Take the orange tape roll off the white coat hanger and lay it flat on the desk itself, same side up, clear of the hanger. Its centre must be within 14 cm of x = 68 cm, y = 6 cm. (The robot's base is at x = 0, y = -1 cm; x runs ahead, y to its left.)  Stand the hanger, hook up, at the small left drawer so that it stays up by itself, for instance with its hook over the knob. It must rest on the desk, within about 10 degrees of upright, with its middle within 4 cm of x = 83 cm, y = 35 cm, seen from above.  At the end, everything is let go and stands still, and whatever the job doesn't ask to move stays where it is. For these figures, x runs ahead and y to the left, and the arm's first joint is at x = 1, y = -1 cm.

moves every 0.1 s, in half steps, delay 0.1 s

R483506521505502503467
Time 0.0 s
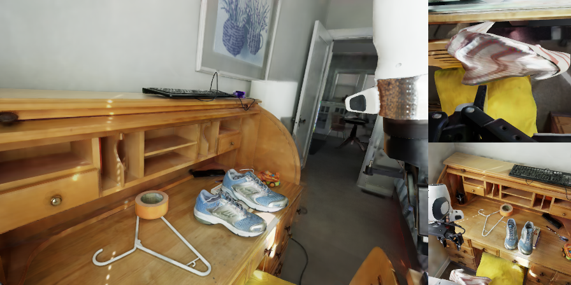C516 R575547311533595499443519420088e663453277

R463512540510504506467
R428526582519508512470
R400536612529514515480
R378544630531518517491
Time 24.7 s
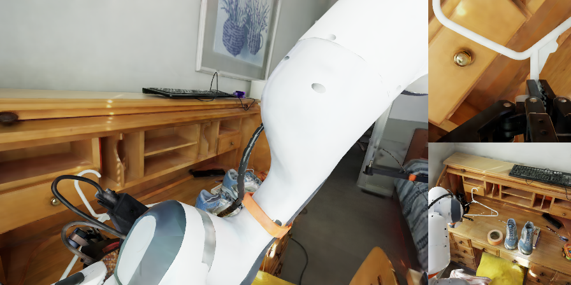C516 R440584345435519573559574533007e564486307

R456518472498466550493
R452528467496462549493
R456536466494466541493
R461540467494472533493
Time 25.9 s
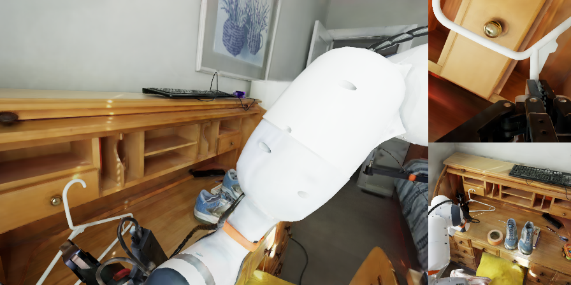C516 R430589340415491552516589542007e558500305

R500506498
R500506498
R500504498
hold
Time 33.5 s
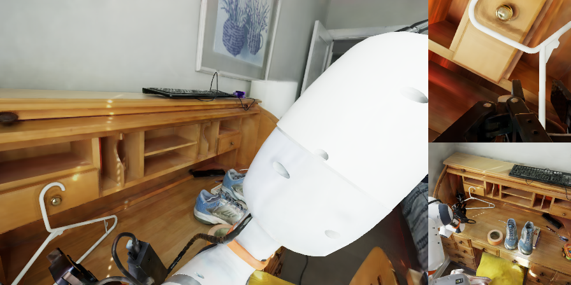C516 R432589333415490552515589542032e558499294

hold
hold
hold
hold
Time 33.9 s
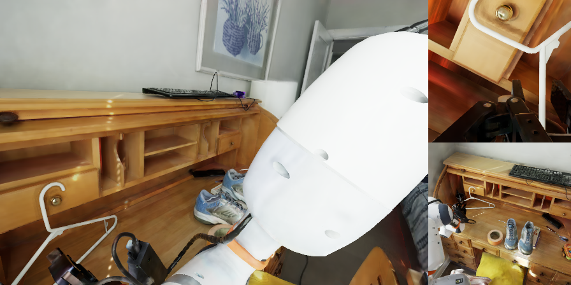C516 R432589333415490552515589542032e558499294

hold
hold
hold
hold
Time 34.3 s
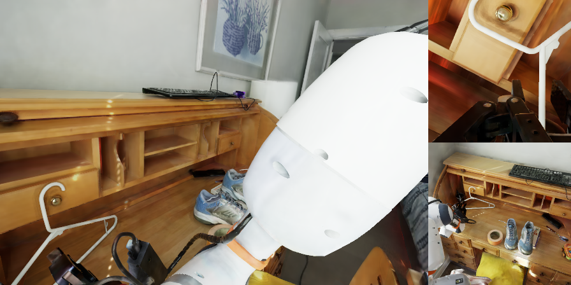C516 R432589333415490552515589542032e558499294

hold
hold
hold
hold
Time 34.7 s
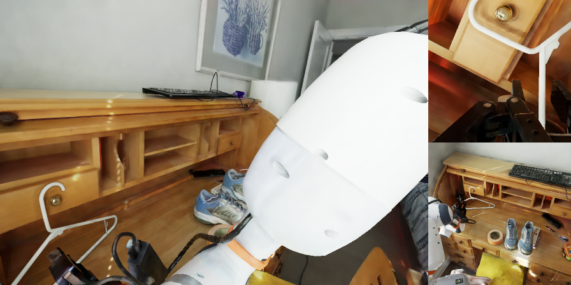C516 R432589333415490552515589542032e558499294

done
